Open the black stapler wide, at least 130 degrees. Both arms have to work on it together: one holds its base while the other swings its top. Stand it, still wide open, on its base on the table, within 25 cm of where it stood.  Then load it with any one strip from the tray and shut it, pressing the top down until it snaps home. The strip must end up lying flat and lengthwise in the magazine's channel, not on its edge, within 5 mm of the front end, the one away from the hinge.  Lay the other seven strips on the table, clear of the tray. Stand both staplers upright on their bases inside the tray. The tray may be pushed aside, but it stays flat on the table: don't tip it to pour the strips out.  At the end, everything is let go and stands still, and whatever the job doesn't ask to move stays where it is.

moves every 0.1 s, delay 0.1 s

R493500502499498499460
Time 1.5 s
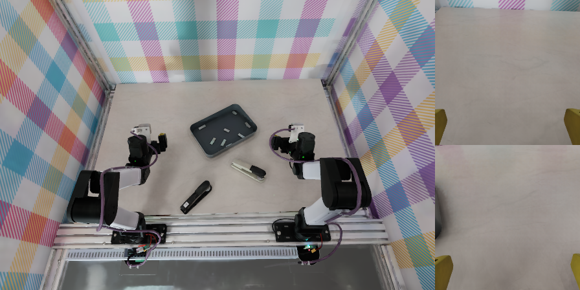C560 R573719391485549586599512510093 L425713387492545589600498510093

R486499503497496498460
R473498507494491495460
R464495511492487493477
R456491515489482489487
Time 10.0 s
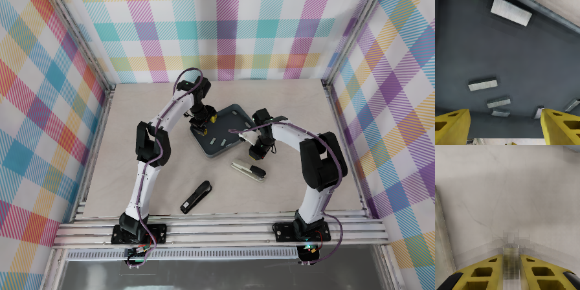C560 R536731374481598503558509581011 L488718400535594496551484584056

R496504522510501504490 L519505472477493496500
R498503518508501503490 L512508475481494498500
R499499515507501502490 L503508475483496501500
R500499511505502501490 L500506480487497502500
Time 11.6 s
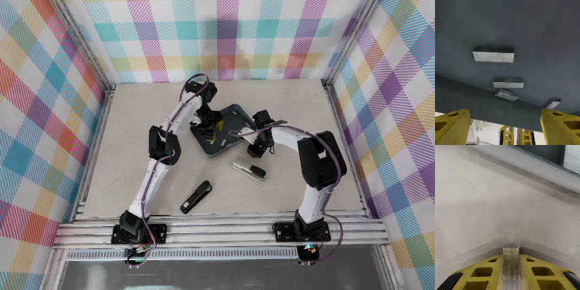C560 R534733380476596513558503581011 L495723393541588476544504590056

R501499501 L501491503503500499500
R501499501 L502490504503500499500
L501491504503500499500
L501492503
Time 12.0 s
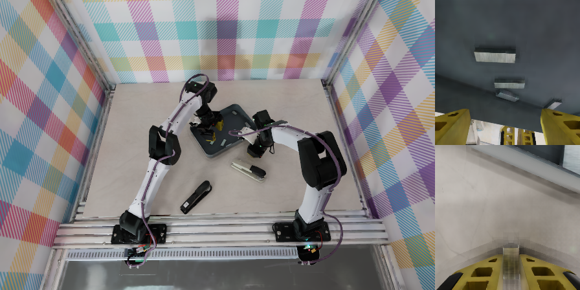C560 R534733380476596513558503581011 L496721394542588479544501590056

hold
L499501499
L499501499
L499501499
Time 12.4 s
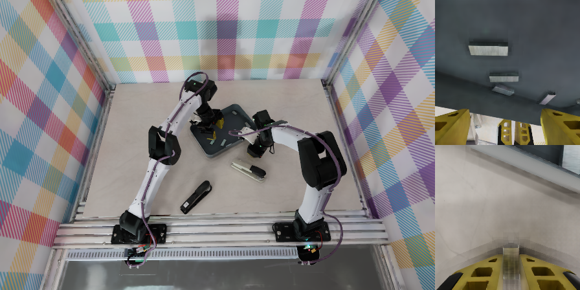C560 R534733380476596513558503581011 L496720394542588480544500590056

L498504498
L498506497
L498506497
L498506496497500502500
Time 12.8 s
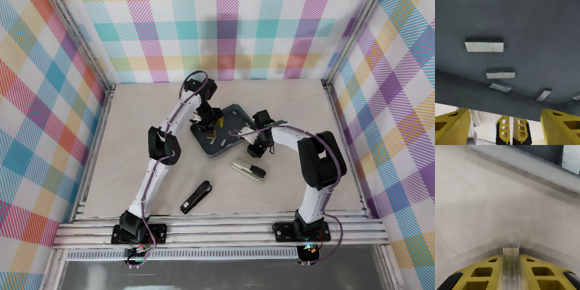C560 R534733380476596513558503581011 L496718395543588481544498590056

L497510495496500502500
L496511494495500503500
L496511494496500503500
L496509494496500502500
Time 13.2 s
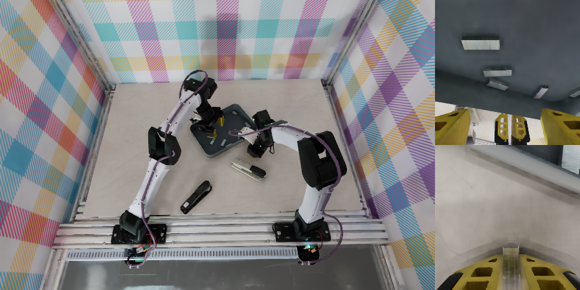C560 R534733380476596513558503581011 L496719395543588481544498590056

L496505494497500502500
L499497499
L500492502
L500492502
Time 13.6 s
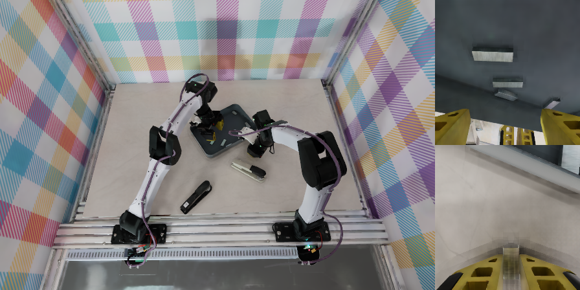C560 R534733380476596514559503581011 L495722393541588477544503590056

L500492502
R500499500500500500514 L497497504504501501500
R501498500500500500513 L494503505506502503500
R500489500500500500511 L497514505509503506500
R498480498 L505521510515504507500
R497467499 L515521520519505502500
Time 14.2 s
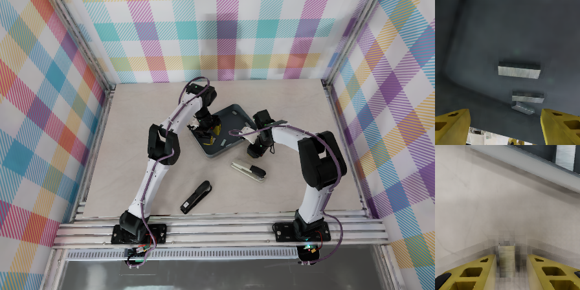C560 R536733380479597514559501581022 L491727388533590471544513589056

R495455500500499503500 L521520526520504498500
R493452501501498504500 L520515530519502495500
R493456499501498504500 L516510530517500495500
R494471495500498504500 L514503530516499494500
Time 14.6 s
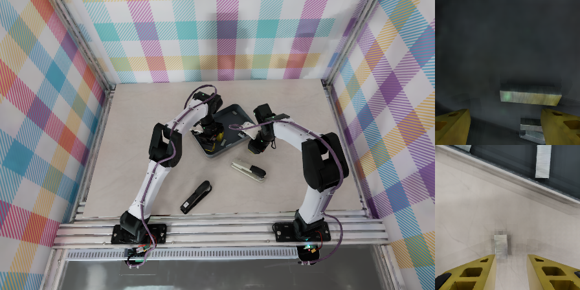C560 R536724382480597515560500580022 L494734386527593474548511587056

R495481493499498504500 L514502528514499494500
R494486494500498504500 L513502526513499495500
R493485497501498504500 L512502525512499495500
R492485498502498504500 L513504523512499495500
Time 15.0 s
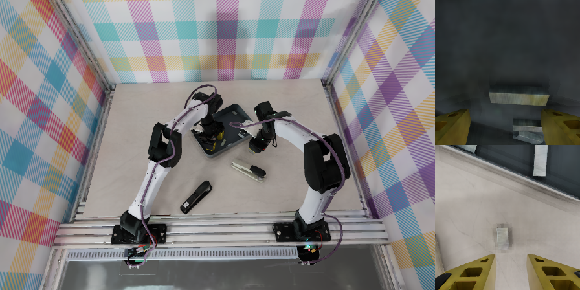C560 R537723381480597513560502580022 L494734387527593476548508587056

R492485498502498504500 L513506523512499495500
R492486499502498504500 L513509522511500495500
R493489500501498504500 L514511521510500495500
R494494500500498503500 L514513520510500496500
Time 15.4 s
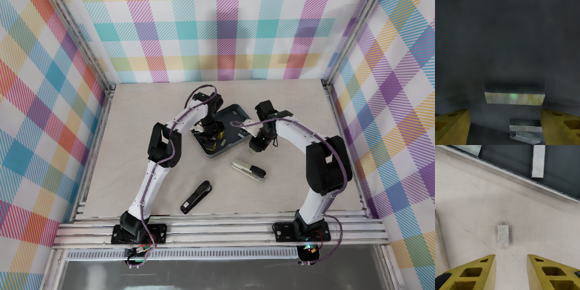C560 R536720381479597514560501580022 L495734388528593478548506588056

R495498500 L514515519509500496500
R497500499 L513514518509500496500
L512514518508500496500
L512514517508500496500
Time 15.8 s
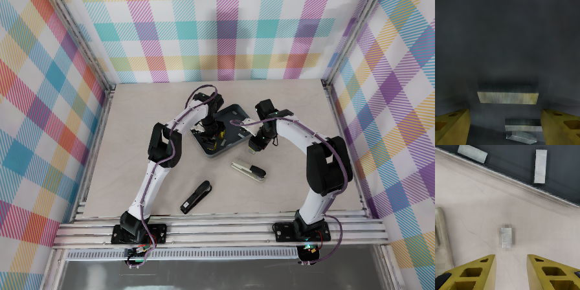C560 R535719381477596514559503580022 L495734389529593479548505588056

L512514517508500496500
L511514517508500497500
L511514517508500497500
L511514516507500497500
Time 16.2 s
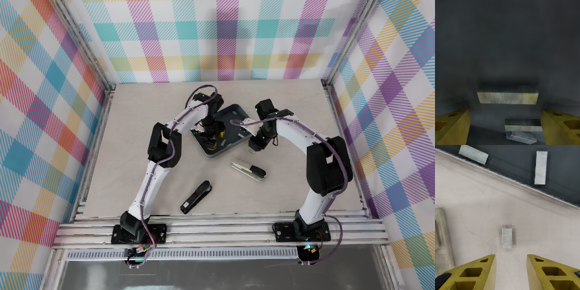C560 R535719381477596514559503581022 L495734389529593479548505588056

L511514516507500497500
L510514516507500497500
L510514516507500497500
L510513515507500497500
L509513515506500497500
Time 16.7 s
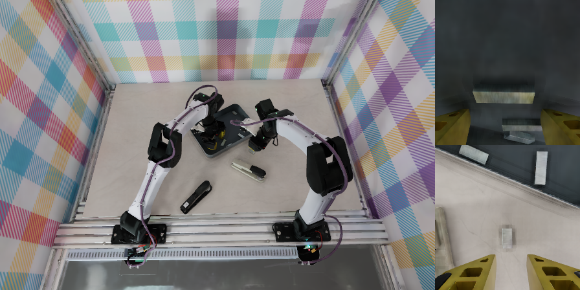C560 R535719381477596514559503581022 L496734389529594480548504588056

L508513514506500498500
L508513513505500498500
L507513513505500498500
L506512511504500498500
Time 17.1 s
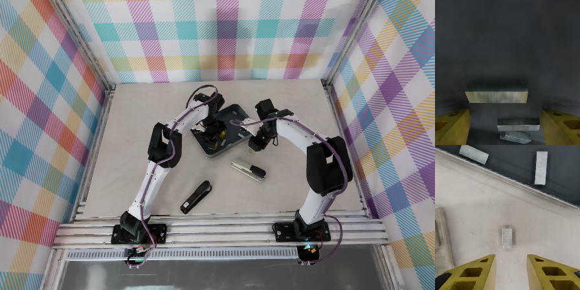C560 R535719381477596514559503581022 L497735390530594482548502588056

L505512510504500498500
L505512510503500498500
L503512508
L503512508
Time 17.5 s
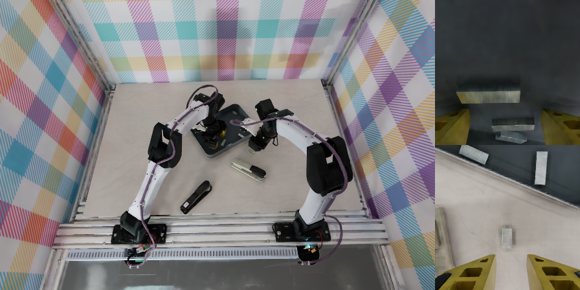C560 R535719381477596514559503581022 L497735391531594483548500588056

L503512508
L503511508
L503512508
L503512508
L503511508
L503511508
L503512508
L503512508
L501506508
L499500509
L495488510
L492476511
L490468512503500499500
L487461507
L484464503
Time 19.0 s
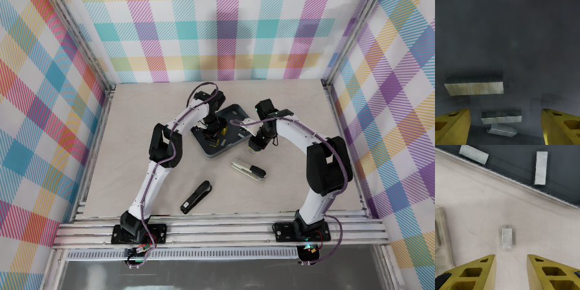C560 R535719381477596514559503581022 L498731393531594486548497588056

L484469501
L486478499
L489484498
L490489498
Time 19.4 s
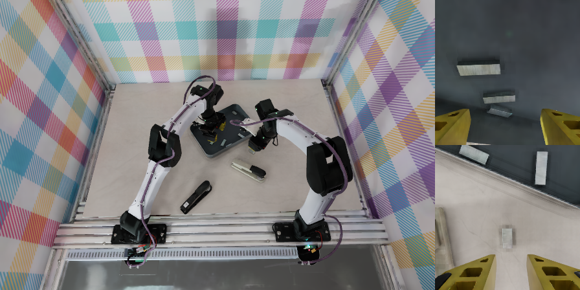C560 R535719381477596514559503581022 L496725395531594487547496588056

L491490499
L492489500
L492489500
L493490501
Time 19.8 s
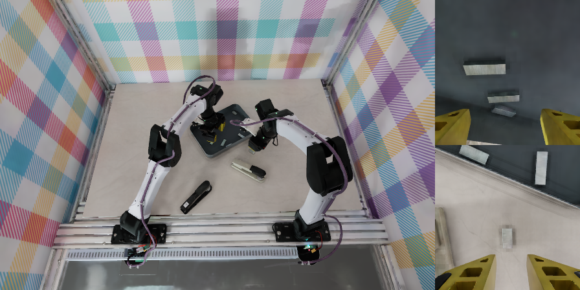C560 R535719381477596514559503581022 L496725394531594486548498588056

L496492500
L499493500
L501495499
L502497499
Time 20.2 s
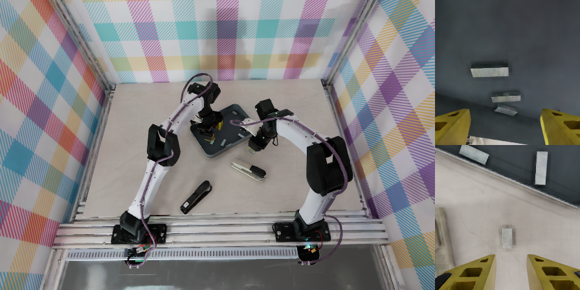C560 R535719381477596514559503581022 L493723394530594486548498588056

L502498500
L502498500
L502498500
L502498500
L502498500
L502498500
L501498500
L501498500
L501498500
L501498500
L502496499502505499466
L503494498503510499466
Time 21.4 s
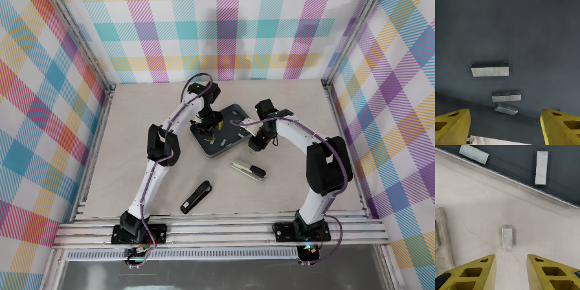C560 R535719381477596514559503581022 L493723394530594486548498588047

L505493496508524498482
L506493494512536498500
L507498489515550499500
L507497488519561499500
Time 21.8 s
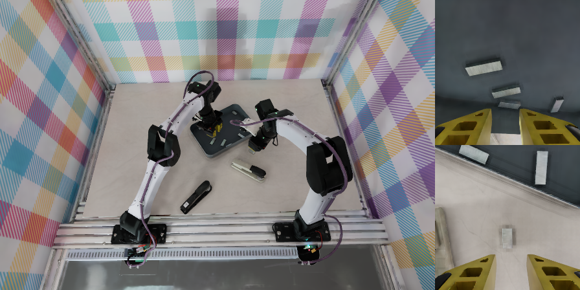C560 R535719381477596514559503581022 L495722394531594486565490575022

L505495489520562499500
L504491494522561498500
L504487500522553497500
L505486503521546496500
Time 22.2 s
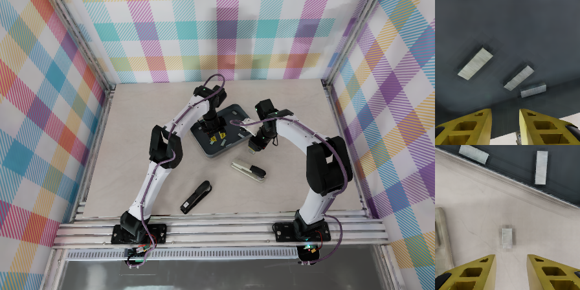C560 R535719381477596514559503581022 L498723389524595481595481526022

L505487505518535497500
L505489506516528497500
L505491507513518498500
L504491507510511498500
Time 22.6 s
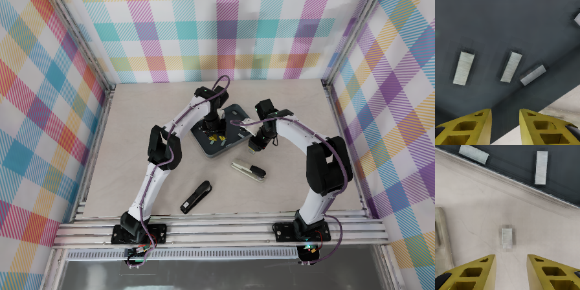C560 R535719381477596514559503581022 L499722387521596484597477489022

L504491508509506499500
L503491508508504499500
L503491508508503499500
L503491507507502499500
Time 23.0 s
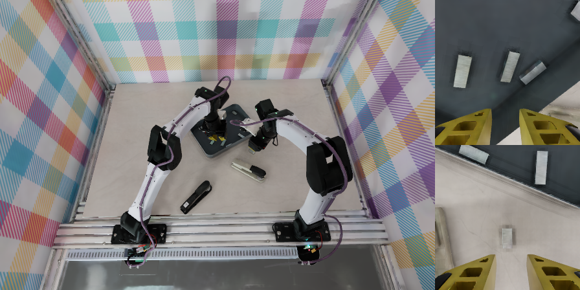C560 R535719381477596514559503581022 L499722387521597484596477485022

L503491506506501499500
L503494505504501499500
L501498503
hold
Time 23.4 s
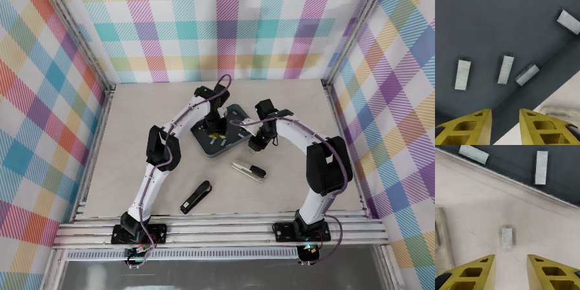C560 R535719381477596514559503581022 L500719388522597489596477482022

hold
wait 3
L502507504503505499500
L505513508507510498500
L508523508511516496500
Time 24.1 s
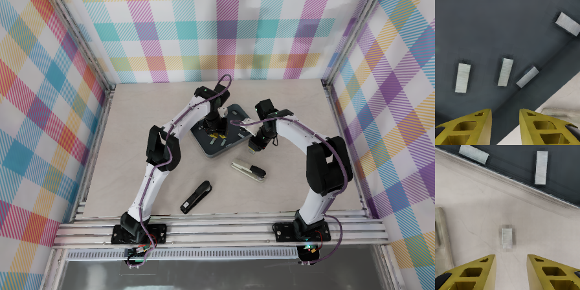C560 R535719381477596514559503581022 L501720389522597490595477480022

L511525509515521495500
L513519510515518494500
L516512514514514493500
L515505514511509494500
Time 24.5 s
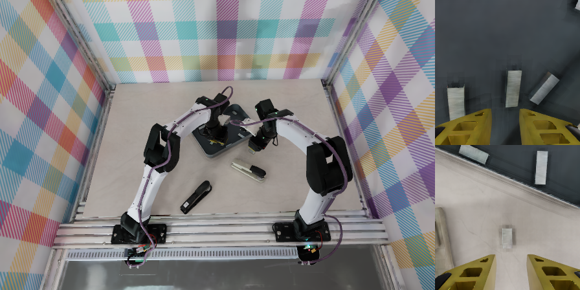C560 R535719381477596514559503581022 L501730388522597493590477463022

L511502511508505496500
L508501507505503497500
L506503504503501498500
L505505501
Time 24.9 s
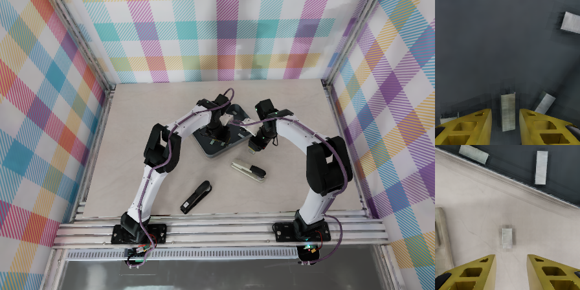C560 R535719381477596514559503581022 L504732391525597499587477456022

L504507501
L504506500
L503504500
L502504500
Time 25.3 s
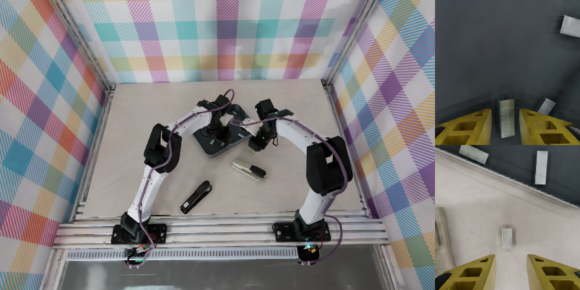C560 R535719381477596514559503581022 L505732391526597500587477456022

L502504499
L502504499
L502504499
L501504499
L501504499
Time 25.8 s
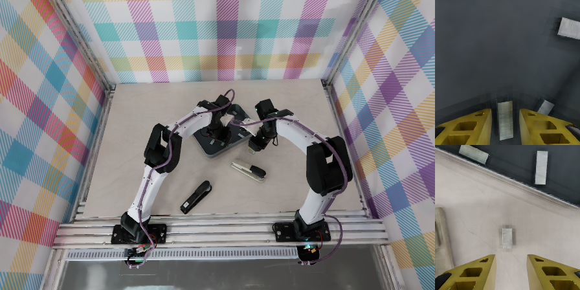C560 R535719381477596514559503581022 L505732391526596500586476456022

L500503499
hold
hold
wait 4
R500500500500500500532 L499500500499500501485
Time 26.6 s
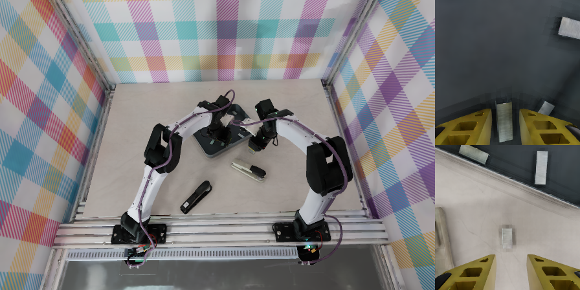C560 R535719381477596514559503581022 L505733391526596500586476456022

R500500500500500500532 L499499500499500501485
R500500500500500500516 L500499500499500500494
hold
hold
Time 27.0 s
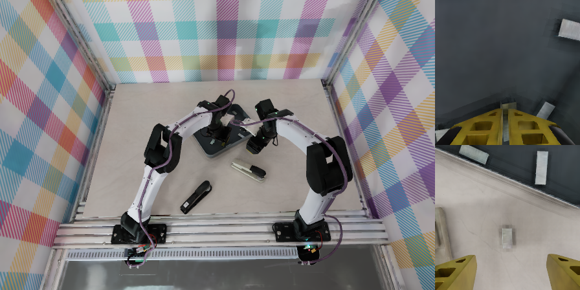C560 R535719381477596514559503581054 L505733392526597501587477455004

hold
L497492498
L494483498
L490465498
L486447498
R495496503501501501500 L471440487501497500500
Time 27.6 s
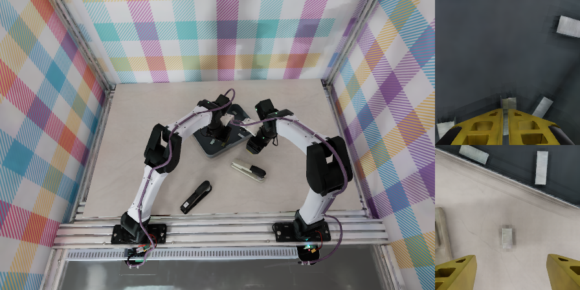C560 R535719381477596514559503581054 L505730391525597500587477456004

R489491505 L454439476501494499500
R472490513503505503500 L433454462500490500500
R458492520504509504500 L424472459500488500500
R444497526505514506500 L423490459501486500500
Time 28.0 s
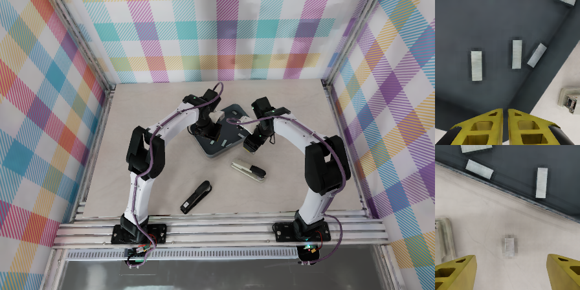C560 R530717382476596515559502581054 L491716382525597500589477461004

R435498534508519509500 L427496465503485499500
R431496542511523511500 L432495469505486498500
R430493546514525512500 L434492472507487497500
R435492546514524512500 L444503477507490498500
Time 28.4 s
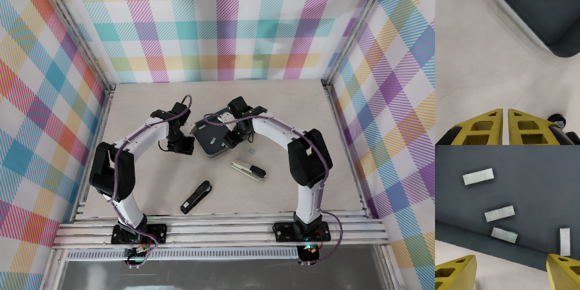C560 R506718390473593524569502572054 L462715364523597502595478478004

R441491544513523512500 L453516480506493498500
R452493539511519510500 L474531490504497498500
R459493536509516509500 L489538499504500498500
R472498528507512506500 L500532508506502498500
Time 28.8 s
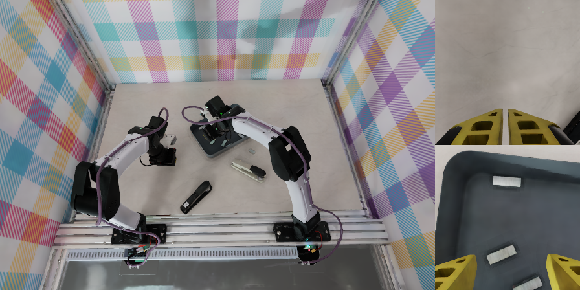C560 R491718398471589535579502562054 L450722357522597504597478486004

R482502521506509505500 L502528512506502498500
R492503514505507503500 L502522511505502498500
R495500512505505503500 L501518508504501498500
R495497512505504503500 L501511506503501498500
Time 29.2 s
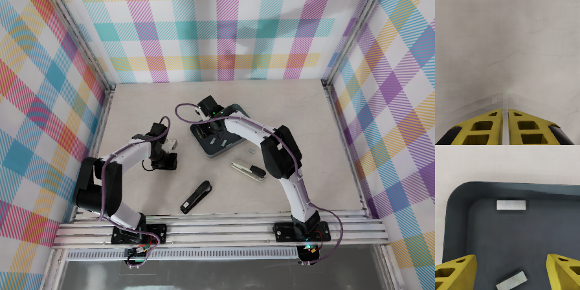C560 R486719401472588538583502556054 L450730358523597506596478485004

R494496511505503504500 L501507504
R494496510504503503500 L500504503
R494496510504502503500 L500504501
R495497509504502503500 L499505500
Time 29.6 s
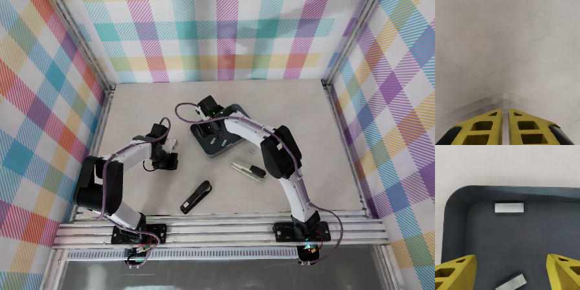C560 R486719402472587540584502555054 L451731359524597509596478484004

R496497507503501502500 L499505500
R498497504 L499504499
R499499502 L500502499
hold
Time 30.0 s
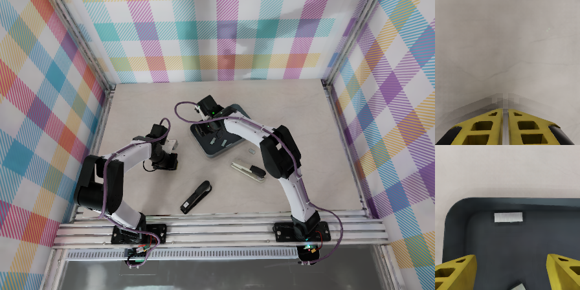C560 R485718404471586543584502554054 L450732359524597508596478484004

hold
hold
hold
hold
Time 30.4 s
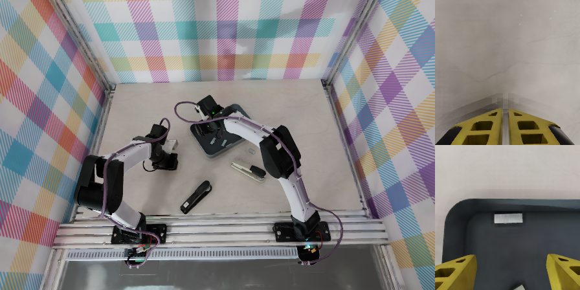C560 R485718404471585543584502554054 L450732359525597508596477483004

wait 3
R498508502
R495516506
R492525511500499500500
R490531514
R490526514
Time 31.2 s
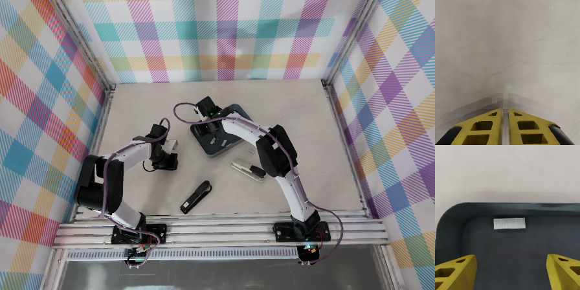C560 R483724406471586542584502554054 L450732359525597508596477483004

R491518514
R493507511502498502500
R495501510502498502500
R497500508
